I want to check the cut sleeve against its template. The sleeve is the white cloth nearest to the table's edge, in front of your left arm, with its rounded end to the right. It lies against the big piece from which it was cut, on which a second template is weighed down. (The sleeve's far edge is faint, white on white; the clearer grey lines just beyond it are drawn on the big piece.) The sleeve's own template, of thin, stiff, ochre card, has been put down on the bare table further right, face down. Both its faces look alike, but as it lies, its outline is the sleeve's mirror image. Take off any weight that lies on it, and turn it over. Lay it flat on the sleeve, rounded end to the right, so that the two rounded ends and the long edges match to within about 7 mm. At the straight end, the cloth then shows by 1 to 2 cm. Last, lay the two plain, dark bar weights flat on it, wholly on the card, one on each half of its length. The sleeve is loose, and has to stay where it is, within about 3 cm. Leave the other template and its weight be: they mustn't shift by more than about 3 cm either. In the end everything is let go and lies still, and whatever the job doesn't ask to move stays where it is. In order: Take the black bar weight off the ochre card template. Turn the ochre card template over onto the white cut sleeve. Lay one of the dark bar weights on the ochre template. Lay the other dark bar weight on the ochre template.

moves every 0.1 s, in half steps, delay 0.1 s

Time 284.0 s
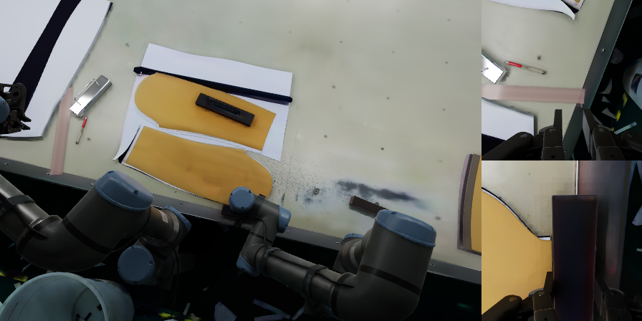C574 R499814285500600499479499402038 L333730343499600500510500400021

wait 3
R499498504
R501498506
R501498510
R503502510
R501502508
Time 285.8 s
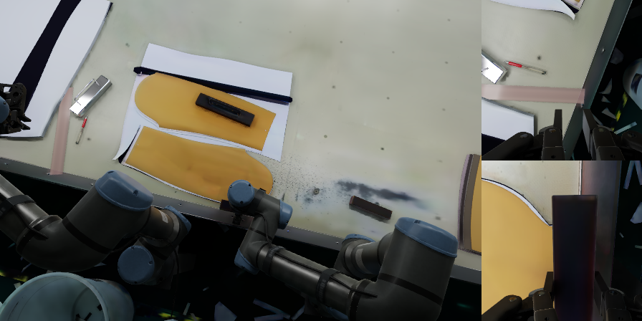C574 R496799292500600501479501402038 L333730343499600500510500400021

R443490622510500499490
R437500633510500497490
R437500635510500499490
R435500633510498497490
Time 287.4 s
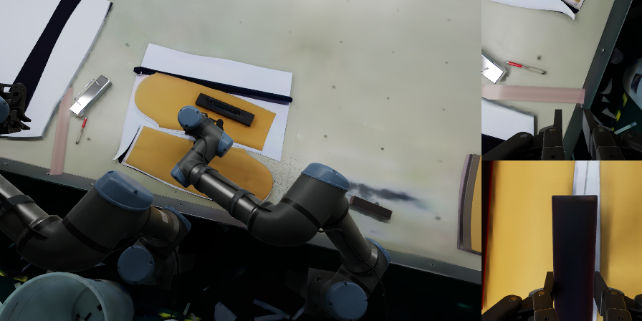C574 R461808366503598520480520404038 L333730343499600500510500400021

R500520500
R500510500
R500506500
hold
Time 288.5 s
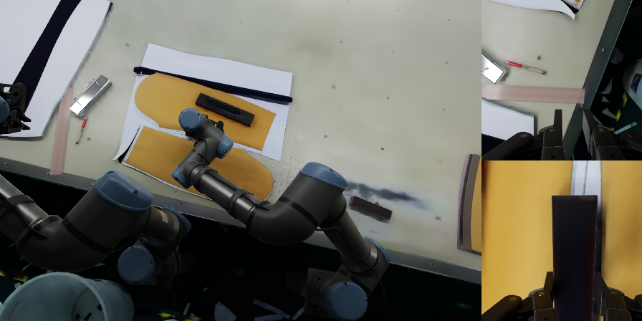C574 R461812366503598520480521404038 L333730343499600500510500400021

R500504500
R500504500
hold
R502504500
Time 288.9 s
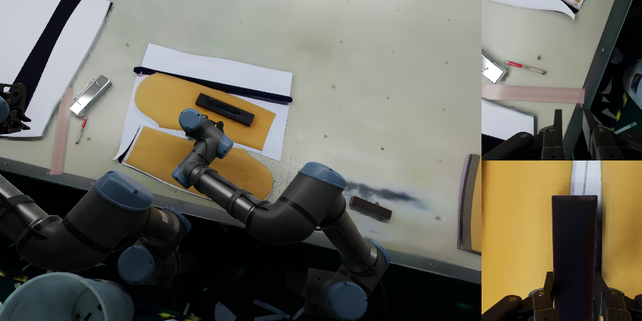C574 R460813366503598520480521404038 L333730343499600500510500400021

R502504500
R500504498
R500504500
hold
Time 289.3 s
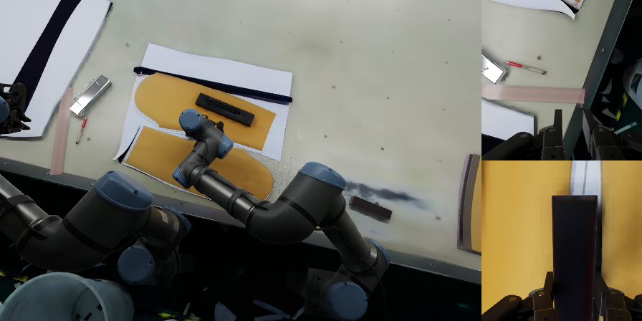C574 R460813366504598520480521404038 L333730343499600500510500400021

R500504500
R500504500
R500500500
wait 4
R499500496
R497500492
R496500488
R498500486
R498500486
R498500486
R499500490
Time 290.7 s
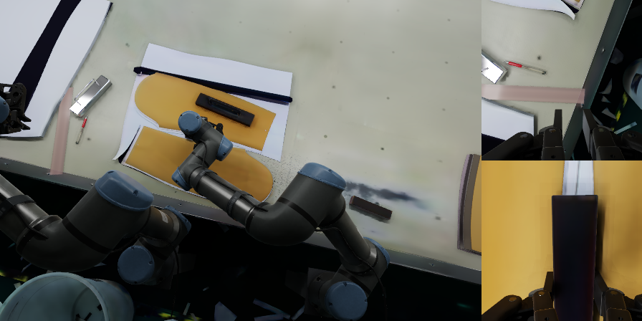C574 R460813364504598520480521404038 L333730343499600500510500400021

R499500494
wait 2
R500494498
R500488498
R495452497
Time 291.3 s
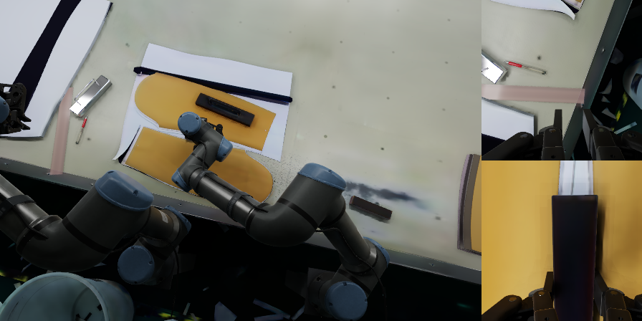C574 R460813363504598520480521404038 L333730343499600500510500400021

R489416496
R453420471492502503490
R421452445484504504490
R387486420477506507490
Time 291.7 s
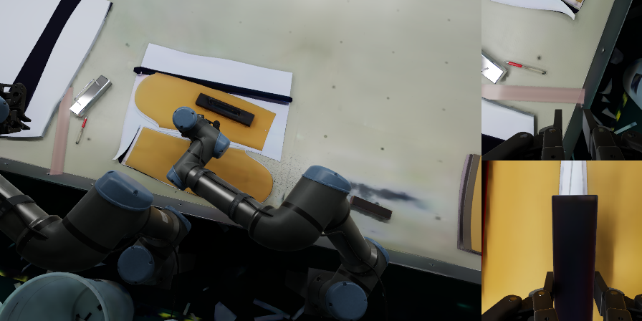C574 R456802360503598517479518404038 L333730343499600500510500400021

R380500413475508506490
R391522423479508505490
R407536435482506503490
R452554465490504501490
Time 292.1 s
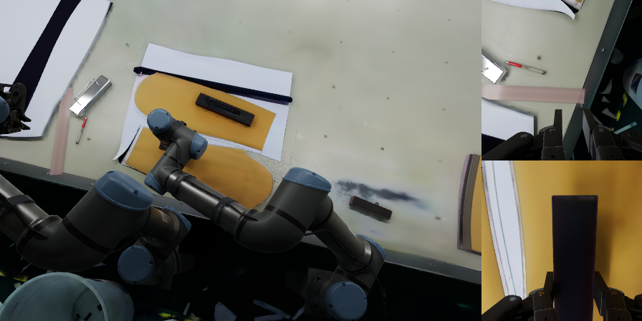C574 R435803346500600503475503403038 L333730343499600500510500400021

R478556485
R502546502
R502532502
R500516500
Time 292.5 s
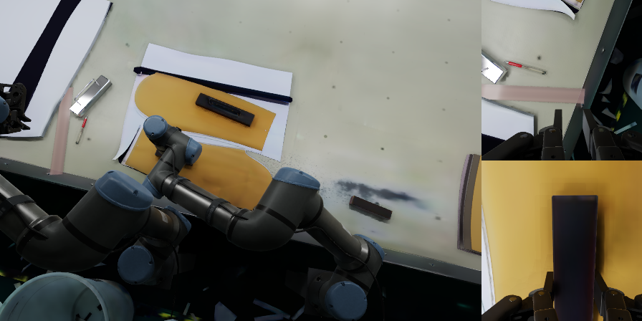C574 R431812343500600500473500404038 L333730343499600500510500400021

R500512500
R500508500
R500508500
R502506500
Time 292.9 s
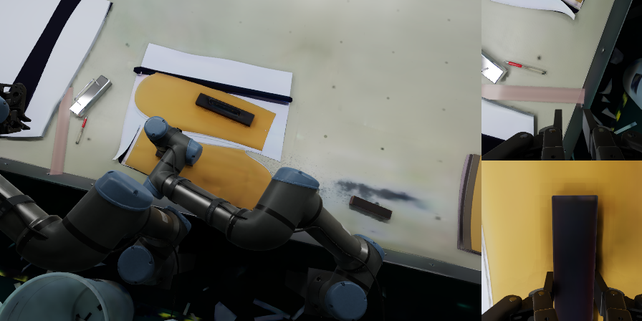C574 R431813343500600500473500404038 L333730343499600500510500400021

R502506500
R502506500
R502506500
R502506500
R502506500
R502506500
R502506500
R502504500500500500524
R502504500500500500524
R502484500500500500524
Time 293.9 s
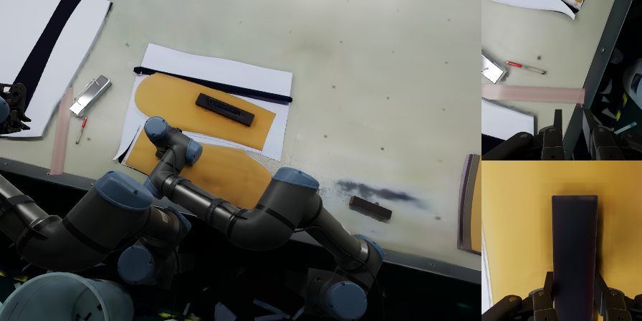C574 R431814343499600500473500404045 L333730343499600500510500400021

R502462500500500500517
R508420497500500500505
R512392496
R551400488
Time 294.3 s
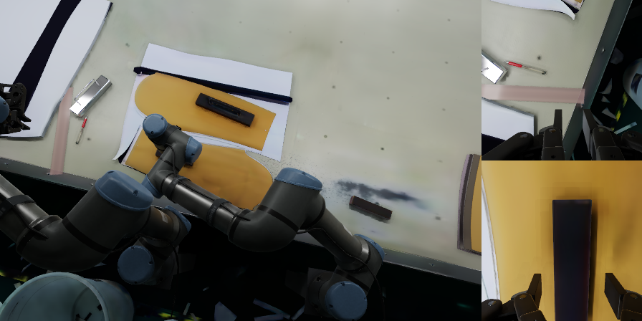C574 R432803342500600500473500404062 L333730343499600500510500400021

R584426479
R629462469500502500500
R642478463
R656490461500504500500
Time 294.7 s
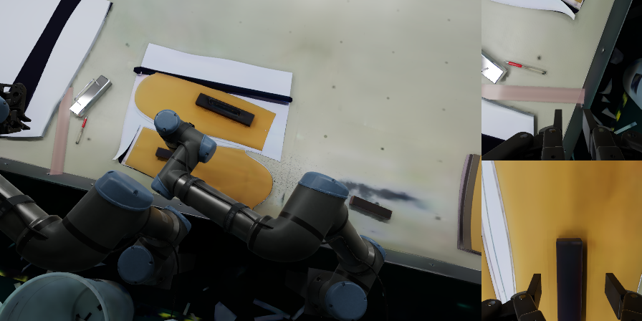C574 R448794338500600500473500404062 L333730343499600500510500400021

R654488461
R654488461
R654488461500502500500
R654488461
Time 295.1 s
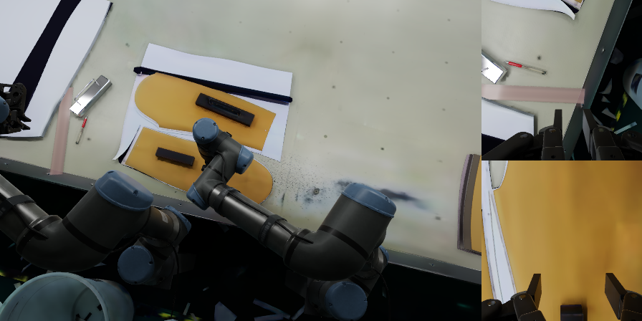C574 R480792330500600500471500404062 L333730343499600500510500400021

R654488461500504500500
R654488461
R654490461
R654488461500502500500
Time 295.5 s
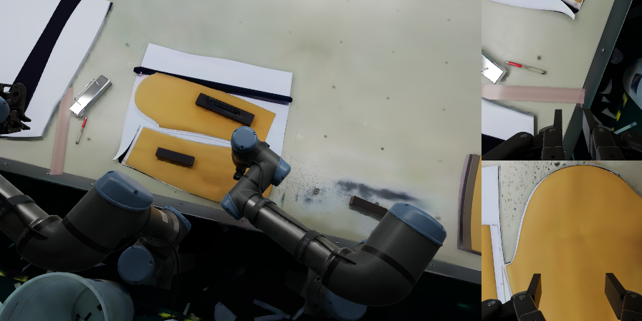C574 R504790324500600500469500405062 L333730343499600500510500400021

R654490459
R652490461500504500500
R656492459
R656490459
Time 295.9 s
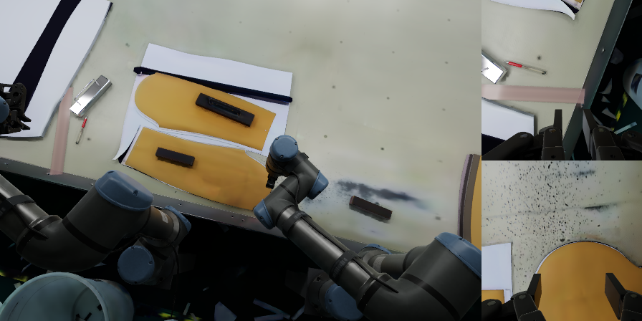C574 R536788316500600500468500405062 L333730343499600500510500400021

R656490459500502500500
R654490459
R654492459500504500500
R656492459500504500505
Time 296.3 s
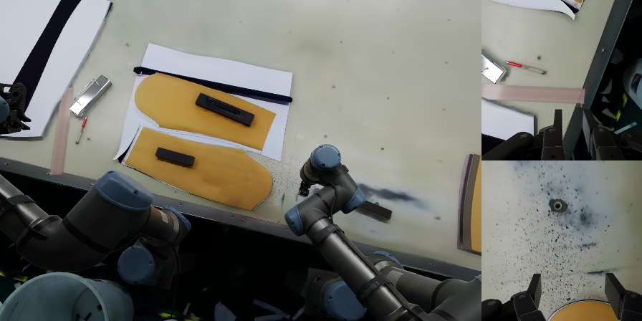C574 R564786308500600500466500406062 L333730343499600500510500400021

R656492459500504500505
R656492459
R654492459
R654492459500502500500
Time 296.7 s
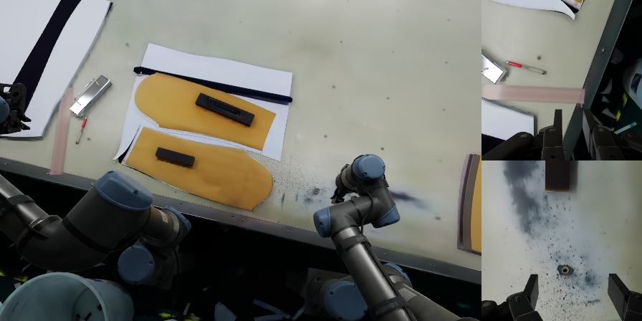C574 R592785301500600500465500406067 L333730343499600500510500400021

R653490457
R640492461500504500500
R624492465
R588496477
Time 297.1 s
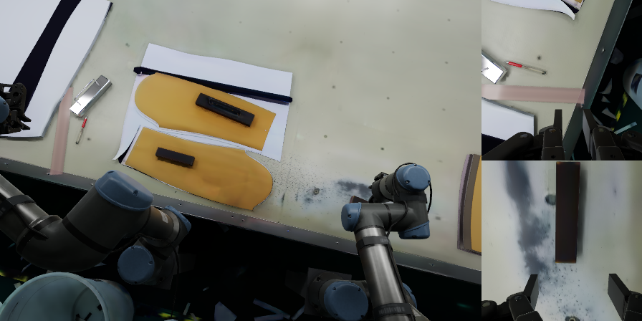C574 R616783295500600500463500407067 L333730343499600500510500400021

R562496485
R527498494
R512500496
hold
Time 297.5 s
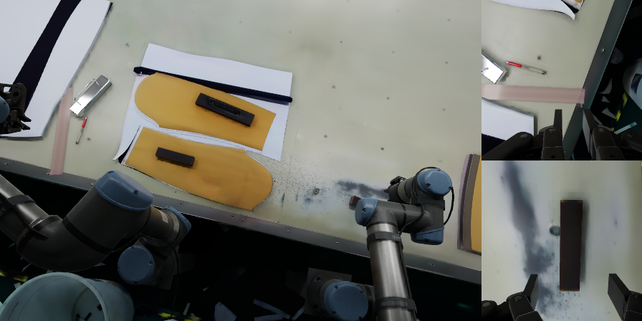C574 R626783292500600500463500407067 L333730343499600500510500400021

hold
R498518500
R498538500
R500580498498502500500
R500608498
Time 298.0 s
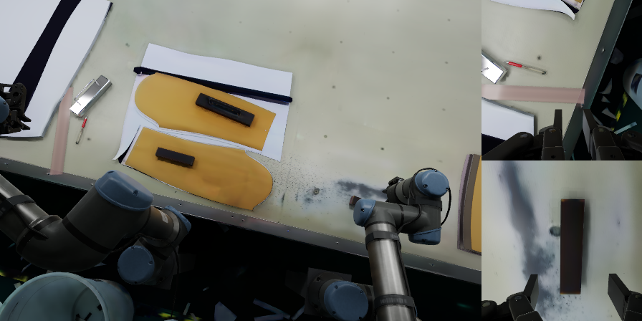C574 R626789292500600500463500407067 L333730343499600500510500400021

R499614496500504500500
R500600498
R500578498
R500566498
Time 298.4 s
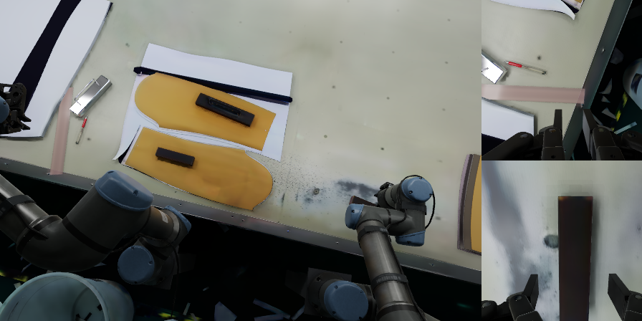C574 R626808292500600500461500408067 L333730343499600500510500400021

R500544498
R500532498
R500514500498500500460
R500506500498500500460
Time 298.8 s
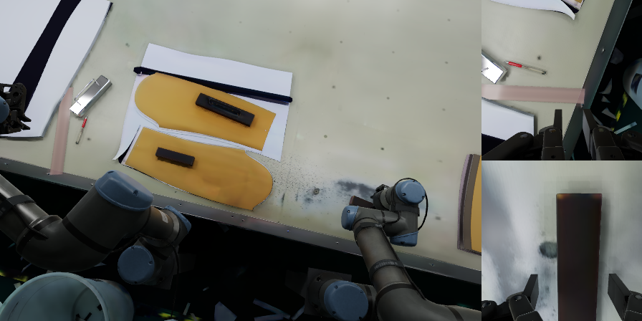C574 R626814292500600500461500408067 L333730343499600500510500400021

R500500500500500500460
R500500500500500500460
R500500498500500500463
R500500498500500500463
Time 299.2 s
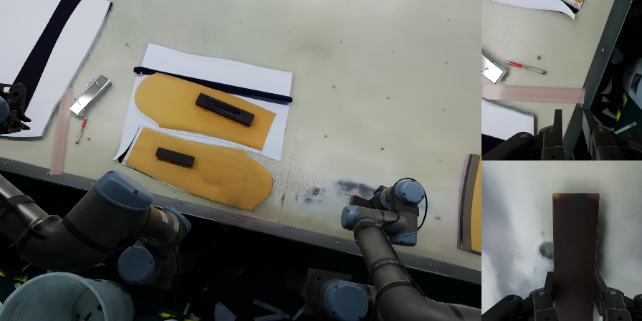C574 R626814292500600500461500408037 L333730343499600500510500400021

R500500500500500500463
hold
hold
hold
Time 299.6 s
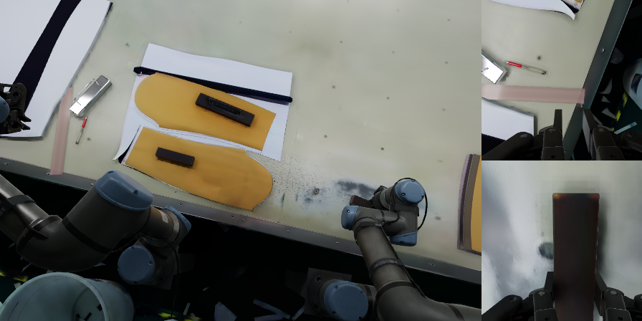C574 R626814292500600500461500408037 L333730343499600500510500400021

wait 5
R500480500
R500462500
R485428506
R469412511
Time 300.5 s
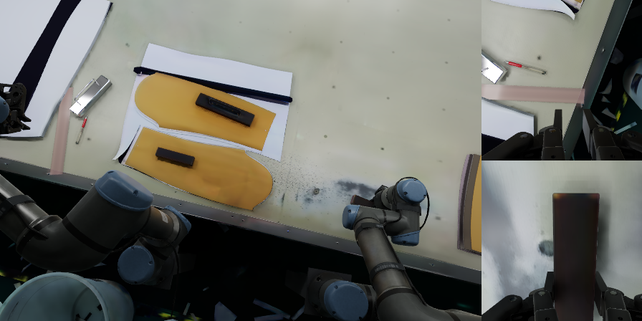C574 R626809291500600499461499408037 L333730343499600500510500400021

R428428521502498500490
R401460527
R371490531500496500490
R363496532500496500490
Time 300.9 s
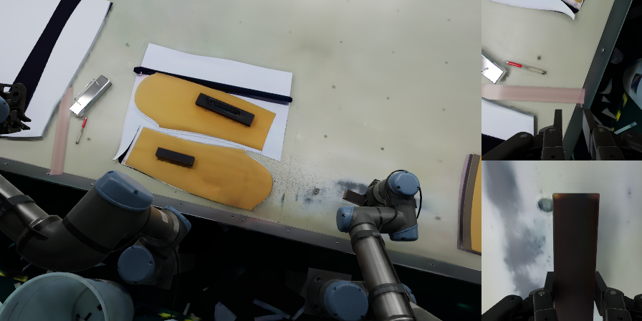C574 R612800295500600499462499407037 L333730343499600500510500400021

R357500533500494500490
R358500535
R358500535502496500490
R356500538
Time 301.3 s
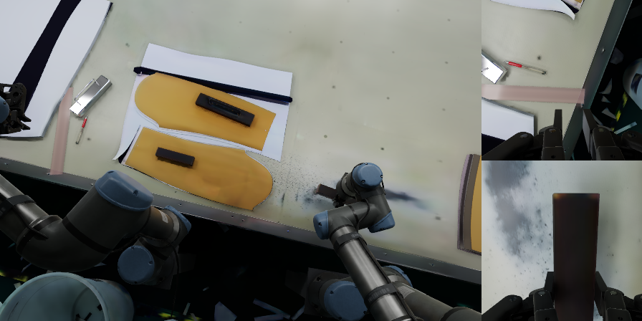C574 R587800301500600499465499406037 L333730343499600500510500400021

R356498538502496500490
R356498538500496502490
R356500536500494502490
R356500536
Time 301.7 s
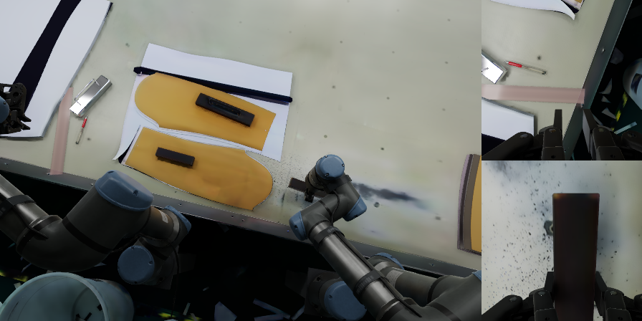C574 R560800307500600499467499406037 L333730343499600500510500400021

R356500536502496500490
R356498538
R356500536502496500490
R356500538500496500490
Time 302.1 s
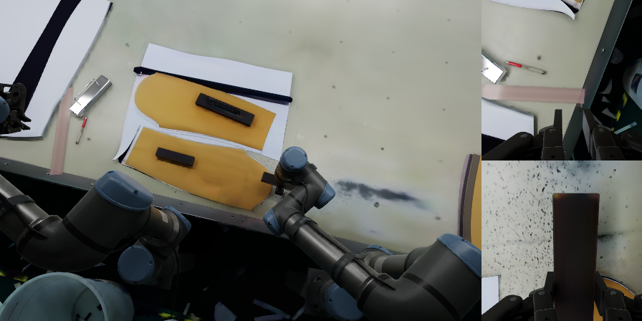C574 R531800315500600500469500405037 L333730343499600500510500400021

R356502536
R356500536500496500490
R361502533
R365502532500496502490
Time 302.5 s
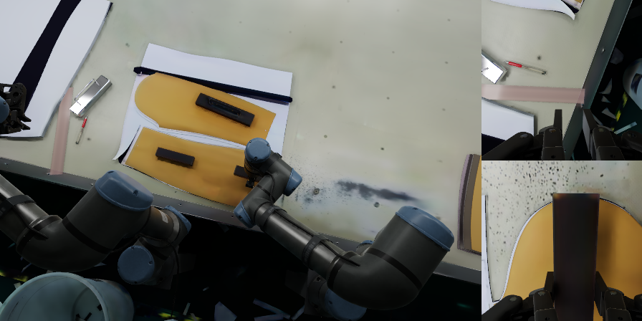C574 R508801320500600500472500404037 L333730343499600500510500400021

R399530525
R426552517500496500490
R467562507
R482548505
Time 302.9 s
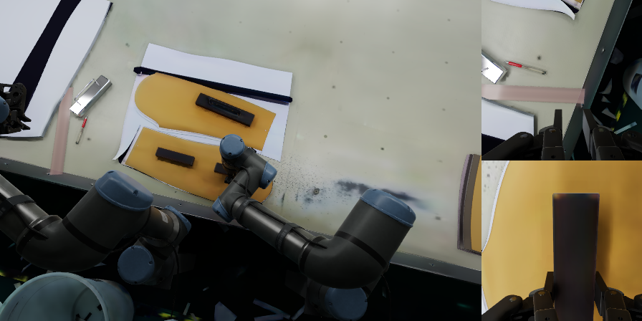C574 R491807324500600499473499404037 L333730343499600500510500400021

R498532502
R500522502
R500510502
R500508500
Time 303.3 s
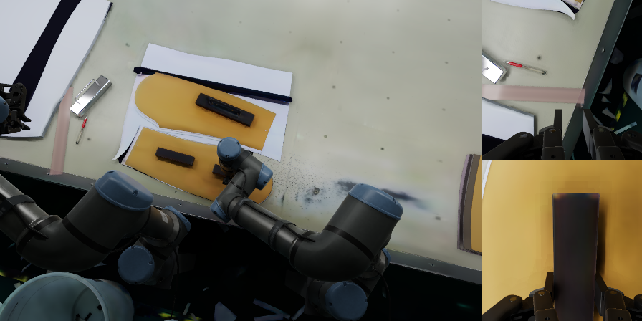C574 R489813325500600499474499403037 L333730343499600500510500400021

R500506502
R500504502
hold
hold
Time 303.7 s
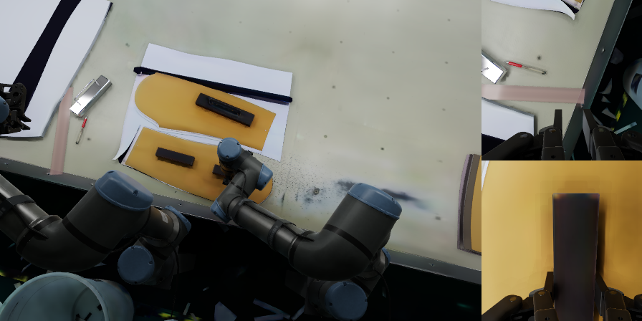C574 R489814325500600499474499403037 L333730343499600500510500400021

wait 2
R500502500500500500525
R500500500500500500525
R500482500500500500525
R502462500500500500518
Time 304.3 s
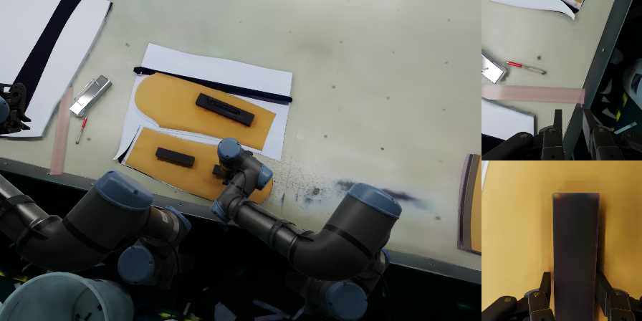C574 R489813325500600499474499403057 L333730343499600500510500400021

R504420501500500502506
R508392501
R538386498
R566402494
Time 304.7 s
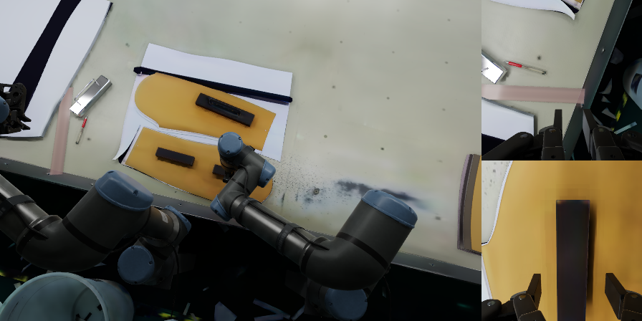C574 R491800325500600499474499403062 L333730343499600500510500400021

R604424491
R620434488
R634442488
R632442488
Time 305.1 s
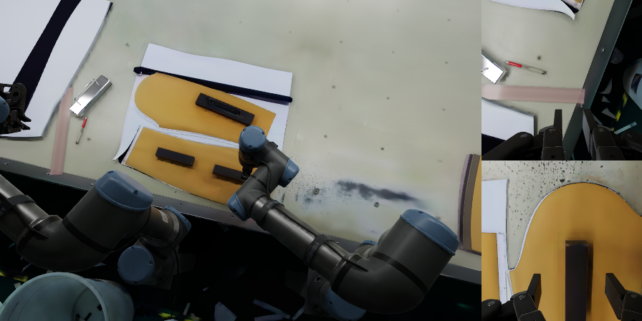C574 R512784323499600500474499403062 L333730343499600500510500400021

R631442486
R631442486
R631442486
R632444488
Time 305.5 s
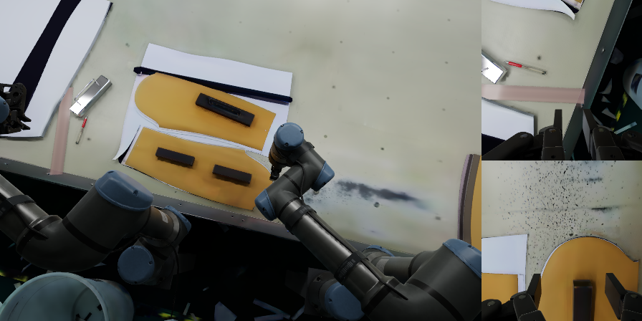C574 R533775321499600500474499403062 L333730343499600500510500400021

R618450489
R606454490
R575468491
R554476494
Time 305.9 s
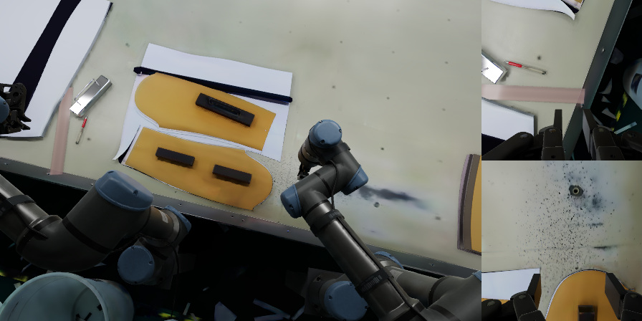C574 R556766319499600499474499403062 L333730343499600500510500400021

R522488497
R508494499
hold
hold
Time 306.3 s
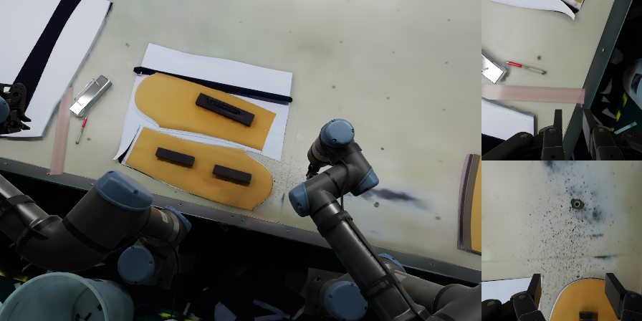C574 R559764319499600499474499403062 L333730343499600500510500400021

hold
hold
hold
hold
